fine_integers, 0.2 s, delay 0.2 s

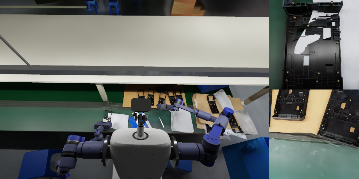R 486 -242 123, 48 26 -84, 6 -96 -27, 81. L 317 328 71, 57 -4 -82, -5 -100 1, 82. Camera -94 32 1398, 52 0 -85, 1 -100 0
48640,-24195,12307,-27691,152,-7236,8108,31680,32762,7090,29734,-786,9374,8199

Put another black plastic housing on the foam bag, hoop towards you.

52141,-28739,14613,-30439,62,-7728,8200,31685,32765,7095,29734,-787,9379,8200
